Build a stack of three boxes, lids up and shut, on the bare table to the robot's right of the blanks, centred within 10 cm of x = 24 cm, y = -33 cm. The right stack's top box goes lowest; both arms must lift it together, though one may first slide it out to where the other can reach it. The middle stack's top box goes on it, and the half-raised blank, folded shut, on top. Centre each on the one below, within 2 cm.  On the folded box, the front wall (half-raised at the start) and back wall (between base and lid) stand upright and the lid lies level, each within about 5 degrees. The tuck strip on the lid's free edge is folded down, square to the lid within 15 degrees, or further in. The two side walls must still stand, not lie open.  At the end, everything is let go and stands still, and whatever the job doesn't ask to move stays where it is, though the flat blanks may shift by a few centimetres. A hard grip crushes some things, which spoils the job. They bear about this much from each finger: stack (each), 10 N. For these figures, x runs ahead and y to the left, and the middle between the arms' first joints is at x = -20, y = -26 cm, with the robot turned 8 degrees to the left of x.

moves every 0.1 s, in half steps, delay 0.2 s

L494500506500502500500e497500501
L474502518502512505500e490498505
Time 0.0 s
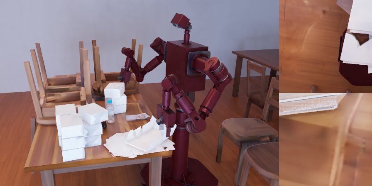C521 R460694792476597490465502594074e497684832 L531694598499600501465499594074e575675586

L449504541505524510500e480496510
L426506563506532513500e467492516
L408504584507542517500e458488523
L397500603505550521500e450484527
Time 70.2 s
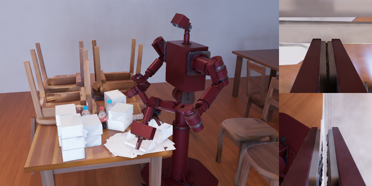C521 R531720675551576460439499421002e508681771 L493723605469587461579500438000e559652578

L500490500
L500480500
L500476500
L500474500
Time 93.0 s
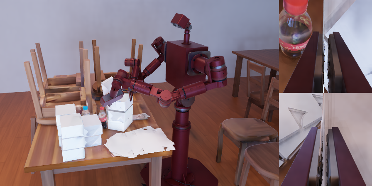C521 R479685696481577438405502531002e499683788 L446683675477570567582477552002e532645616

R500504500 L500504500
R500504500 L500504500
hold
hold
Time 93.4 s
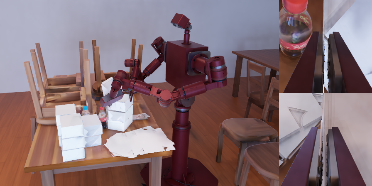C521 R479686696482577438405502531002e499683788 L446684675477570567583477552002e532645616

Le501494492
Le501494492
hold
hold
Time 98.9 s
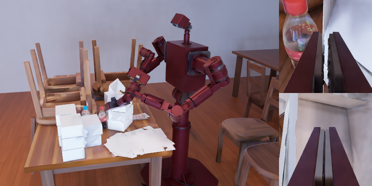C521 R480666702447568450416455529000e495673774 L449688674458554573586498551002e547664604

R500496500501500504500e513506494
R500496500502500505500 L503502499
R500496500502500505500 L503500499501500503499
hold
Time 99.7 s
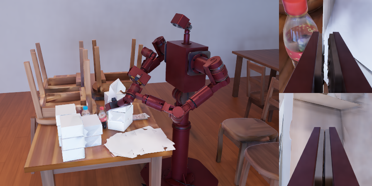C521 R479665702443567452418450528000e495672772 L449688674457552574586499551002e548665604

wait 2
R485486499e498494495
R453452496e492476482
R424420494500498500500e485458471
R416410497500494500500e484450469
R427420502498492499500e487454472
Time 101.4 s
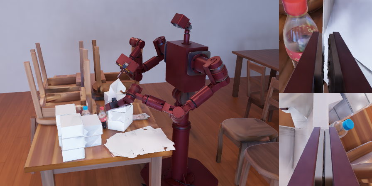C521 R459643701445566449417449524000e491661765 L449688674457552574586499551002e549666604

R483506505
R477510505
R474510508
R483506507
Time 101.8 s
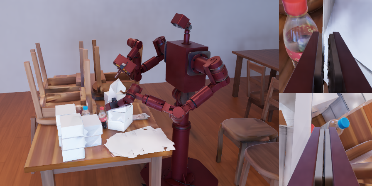C521 R453645703445566449417449524000e490662768 L449688674457552574586499551002e549666604

R490514503
R490522503
R492518504
R500516500
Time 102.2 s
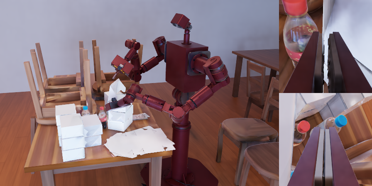C521 R450647704445566449417449524000e490664770 L449688674457552574586499551002e549666604

R505520498
R514518497
R521512495
R521508495
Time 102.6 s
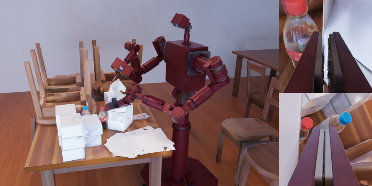C521 R451652703445566449417449523000e492667771 L449688674457552574586499551002e549666604

R522508493
R524508492
R518506496
R518508496
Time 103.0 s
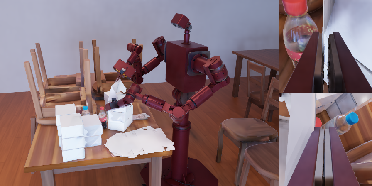C521 R456653702445566449417449523000e494669771 L449688674457552574586499551002e549666604

R524510494
R518508496
R517510495
R522514493
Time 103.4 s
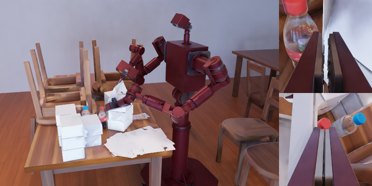C521 R460655701445566449417449523000e496671770 L449688674457552574586499551002e549666604

R517510495
R514510497
R518516496
R511510498e494504511
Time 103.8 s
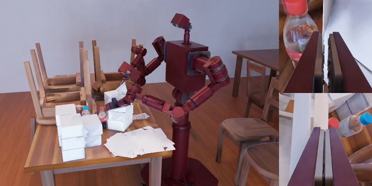C521 R464658700445566449417449523000e498673770 L449688674457552574586499551002e549666604

R510512497e492502512
R515518495
R511512498
R511512498
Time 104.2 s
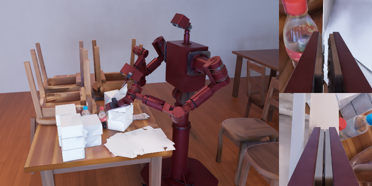C521 R467661699445566449417449523000e499674771 L449688674457552574586500551002e549666604

R514518497
R510512497
R508514496e493504513
R511522498e494508517
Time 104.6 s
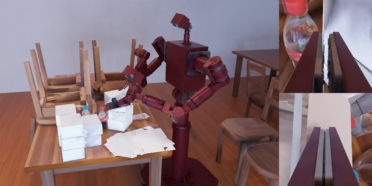C521 R469663699445566449417449523000e501676772 L449688674457552574586500551002e549666604

R506514500
R505514498
R510522497
R509526499
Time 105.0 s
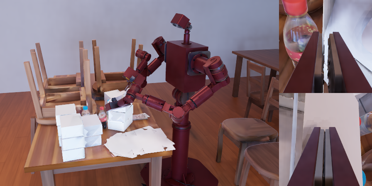C521 R471667698445566449417449523000e501678774 L449688674457552574586500551002e549666604

R509528499
R507528498e496510522
R504528499e492508523
R502526501
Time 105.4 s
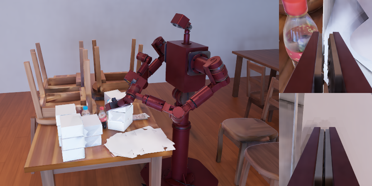C521 R473672697445566449417449523000e503681777 L449688674457552574586500551002e549666604

R500522500
R500518500
R500514500
R500496500
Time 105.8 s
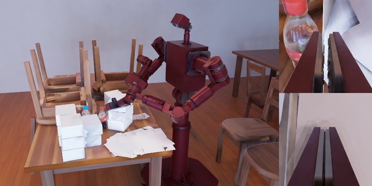C521 R473677697445566448417449523000e503683780 L449688674457552574586500551002e549666604

R500478500
R500484500e480486495
R500484500e480486497
R500478500
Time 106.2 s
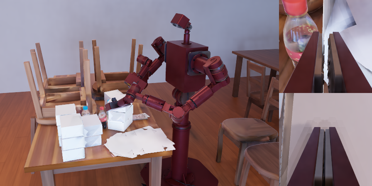C521 R473676697445566449417449524000e502682780 L449688674457552574586500551002e549666604

R500482500
R500484500
R500482500
R501480498
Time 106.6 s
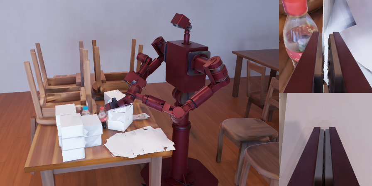C521 R473673698445566449417449524000e499679778 L449688674457552574586500551002e549666604

R500484500
R500486500500498500520
R500486500500498500520
R500488500500500500505
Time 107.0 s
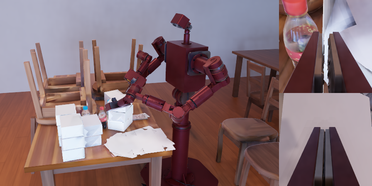C521 R473668698445566449417449524014e498677776 L449688674457552574586500551002e549666604

R500490500
R500490500
R500490500
R500494500
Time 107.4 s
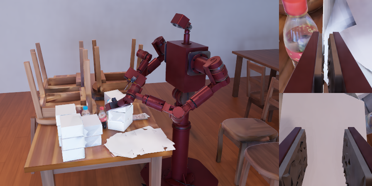C521 R473666698445566449417449524020e497675775 L449688674457552574586500551002e549666604

R500494500500500500520
R500494500500500500520
R500494500
R500494500
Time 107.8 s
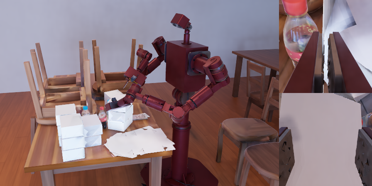C521 R473664698445566449417449524040e497674774 L449688674457552574586500551002e549666604

R500494500
R500496500
R500496500
R500496500
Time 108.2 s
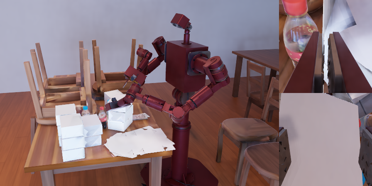C521 R473663698445566449417449524040e496674773 L449688674457552574586500551002e549666604

R500496500
R500496500
R500494500
R500494500
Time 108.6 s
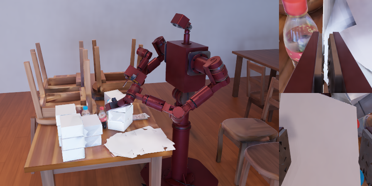C521 R473662698445566449417449524040e496673772 L449688674457552574586500551002e549666604

R500496500
R500496500e508502494
Re508504494
hold
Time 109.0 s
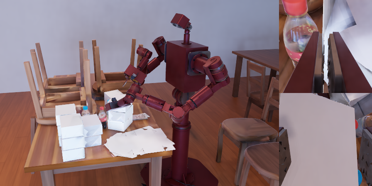C521 R473661698445566448417449523040e496672772 L449688674457552574586500551002e549666604

hold
hold
R498498512 L500500500500500500514
R496496522 L500500500500500500508
R496494524 L500500500500500500504
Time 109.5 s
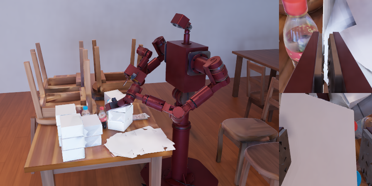C521 R473660698445566448417449523040e496672772 L449688674457552574586500551010e549666604

R493494525
R494494523 L505494491
R496494522 L511488483
R496498516 L507490486
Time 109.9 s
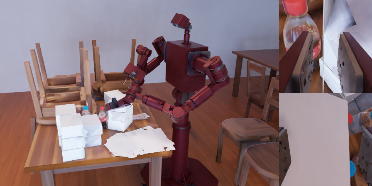C521 R472659703445566448417449523040e495673773 L449688674457552574586500551014e549666604

R497498514500500500505 L507490486
R496496518500500500505 L511486483
R496496516 L511486483
R496496516 L508484484
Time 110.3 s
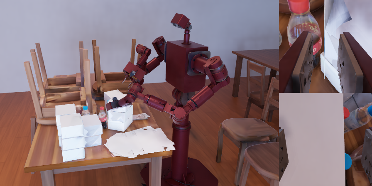C521 R471658707445566448417449523044e494673775 L452685670457552574586500551014e551665600

R496496516 L508482484
R496496516 L511482483
R499498510e506506500 L506490489
R497498509e509506499 L505488491500500500506
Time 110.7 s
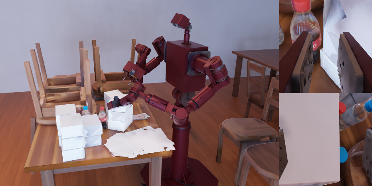C521 R471658711445566448417449523044e493673776 L454682666457552574586500551014e552665598

R495498513 L509480486500500500506
R497498514 L508480484
R498498512 L507484487
R499498510 L506484489500500500515
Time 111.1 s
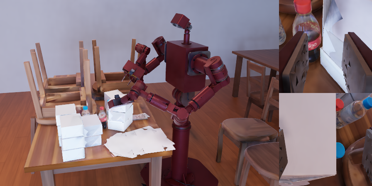C521 R470657713445566448417449523044e493673777 L455679664457552574586500551019e553664595

R499498510 L505484491500500500515
R497498508 L505486491
R497498508 L505486491
R499498508 L503488492
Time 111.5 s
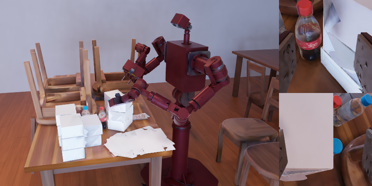C521 R470657715445566448417449523044e493673778 L457675662457552574586500551035e553663593

R500498506 L502490494
R498498506 L504490495
R498498506500500500505 L504490495500500500515
R499500504500500500505 L501492496500500500515
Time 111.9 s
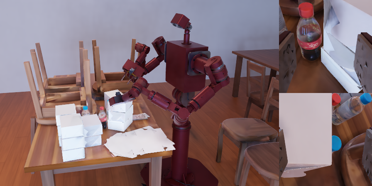C521 R469656716445566449417449523044e493673778 L457673660457552574586500551035e553662592

R499500504 L501492496
R499498504 L503492497
R499498504 L501494498
R501500504e508504496 L501494498
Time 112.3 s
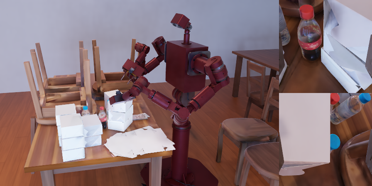C521 R469656717445566448417449523049e492673778 L458671660457552574586500551050e553662591

Re508504496 L501494498
R499500502 L501496496
R499500502 L501496496
R499500504 L501496498
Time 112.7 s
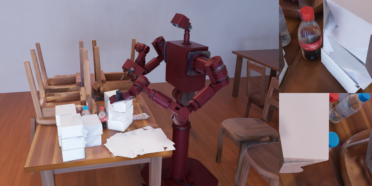C521 R469656718445566449417449523049e493674779 L458670659457552574586500551050e553661591

L502496501
R499498502 L503496499
R499498502 L501496498
R499500502 L501494498
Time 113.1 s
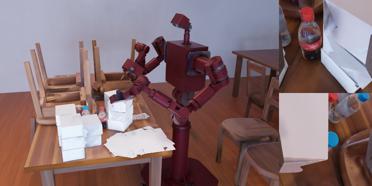C521 R469656719445566449417449524049e493674779 L458669659457552574586500551050e553661590

R501500503 L501494498
R501500504 L501496498
L501496498
hold
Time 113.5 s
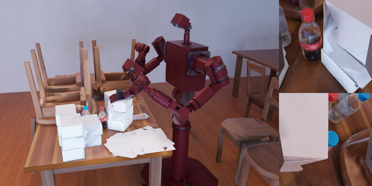C521 R469656719445566448417449523049e493674779 L458668658457552574586500551050e553660590

hold
hold
hold
hold
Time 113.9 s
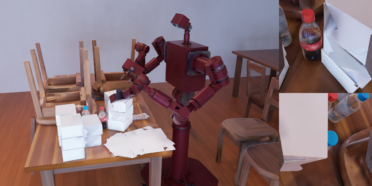C521 R469656719445566448417449523049e493674779 L458668658457552574586500551050e553660590

hold
hold
hold
hold
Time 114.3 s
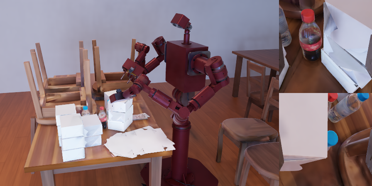C521 R469656719445566448417449523049e493674779 L458668658457552574586500551050e553660590

hold
hold
hold
hold
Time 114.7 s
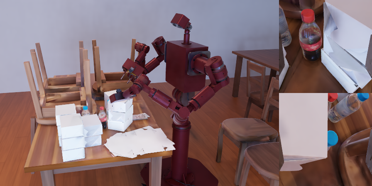C521 R469656719445566448417449523049e493674779 L458668658457552574586500551050e553660590

hold
hold
hold
hold
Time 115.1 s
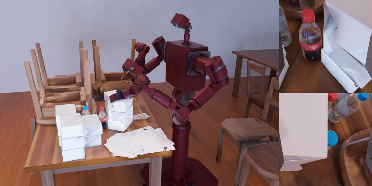C521 R469656719445566448417449523049e493674779 L458668658457552574586500551050e553660590

done
